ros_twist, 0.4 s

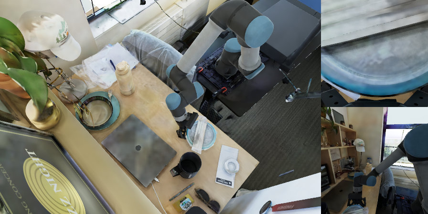R 516 159 24, -13 40 -91, 96 28 -1, 85. Camera 935 387 1208, -30 -34 -89, -75 67 0

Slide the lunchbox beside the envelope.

twist: {linear: {x: -0.010, y: 0.019, z: 0.000}, angular: {x: 0.00, y: 0.00, z: 0.00}}
gripper: {position: 0.085}
